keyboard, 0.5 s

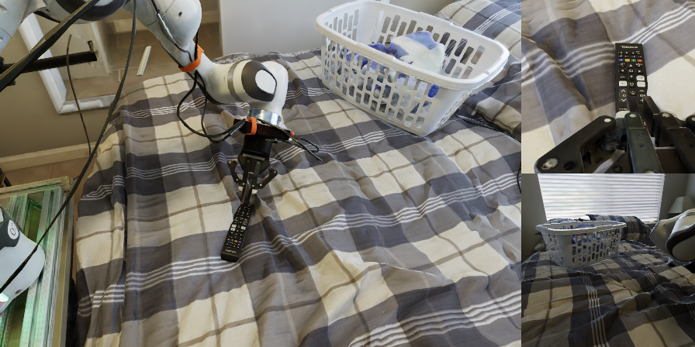R -22 654 565, -21 60 -77, -98 -9 20, 11. Camera 779, 2 71 71, 100 -2 0

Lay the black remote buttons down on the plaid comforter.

> a1 f25 z49
